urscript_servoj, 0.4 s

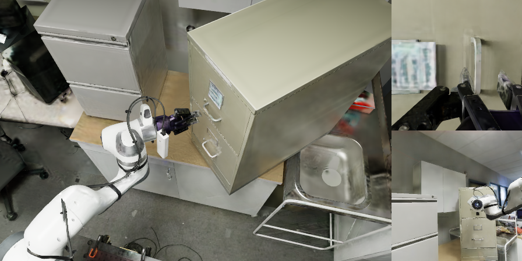R joints -22 -7 7 -111 -96 143 14, 651 -267 542, 60 -79 -14, -9 11 -99, 38. Camera 96 -424 1420, 49 14 -86, 28 -96 0
servoj([-0.3811, -0.1251, 0.1177, -1.9438, -1.6692, 2.4950, 0.2426])
rq_move(145)

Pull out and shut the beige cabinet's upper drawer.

servoj([-0.3891, -0.0740, 0.0943, -1.8934, -1.6877, 2.5233, 0.2479])
rq_move(143)
